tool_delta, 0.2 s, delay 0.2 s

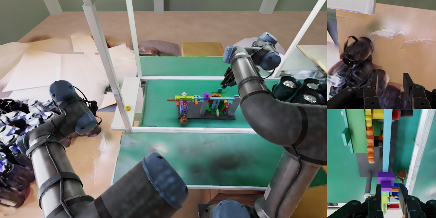R 346 639 726, -43 90 1, -2 0 -100, 26. L -422 664 482, -22 94 25, 9 27 -96, 37. Camera 914, -1 76 65, 100 1 0

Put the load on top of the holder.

L540393550491524513500
